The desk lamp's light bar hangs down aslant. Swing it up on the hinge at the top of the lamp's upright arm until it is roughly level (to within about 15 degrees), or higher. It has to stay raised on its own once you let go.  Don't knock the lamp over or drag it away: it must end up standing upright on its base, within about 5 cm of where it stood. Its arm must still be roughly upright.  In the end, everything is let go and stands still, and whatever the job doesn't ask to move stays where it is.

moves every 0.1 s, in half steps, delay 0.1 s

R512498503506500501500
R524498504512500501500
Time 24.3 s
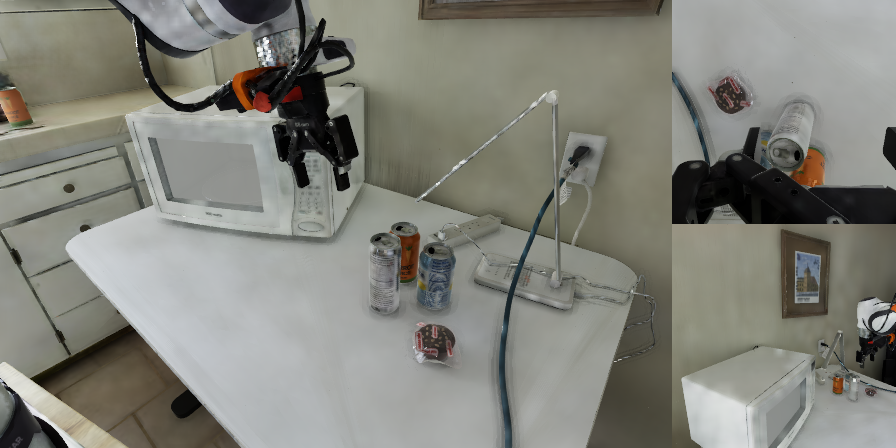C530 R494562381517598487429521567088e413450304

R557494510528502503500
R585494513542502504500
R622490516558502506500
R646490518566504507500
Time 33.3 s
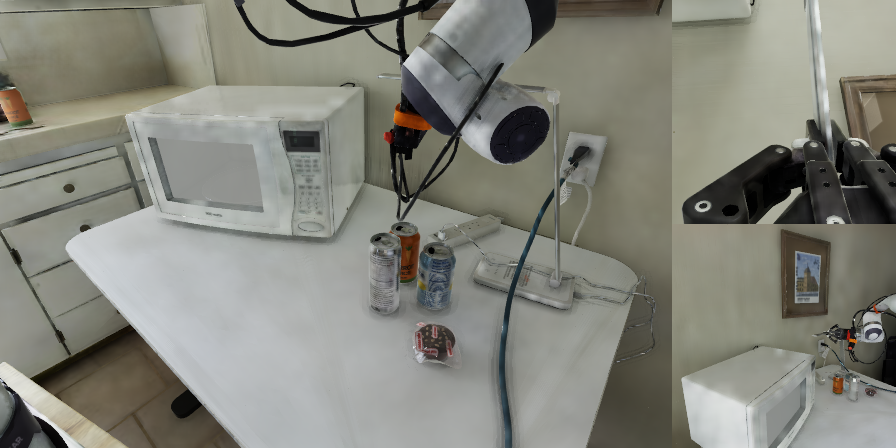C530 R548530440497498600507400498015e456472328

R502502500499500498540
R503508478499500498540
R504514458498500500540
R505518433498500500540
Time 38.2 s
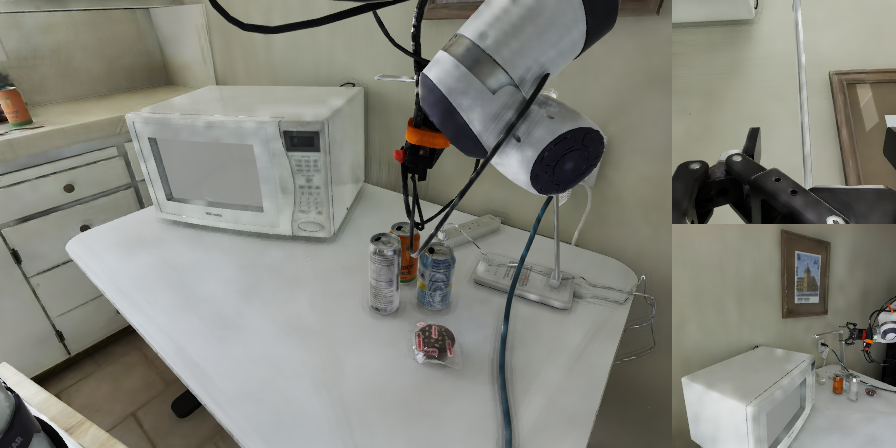C530 R548531418496498600506400499088e454467320

done
